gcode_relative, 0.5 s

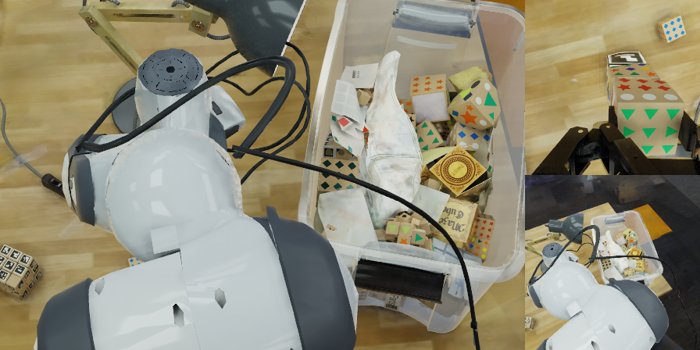R 567 -113 165, 10 1 -99, 58 81 6, 57. Camera 1 22 1237, 44 -21 -87, -42 -91 0

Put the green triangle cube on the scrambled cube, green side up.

G91 G1 X-0.2 Y-0.6 Z0.5 A0.0 B0.0 C0.0 S17.0
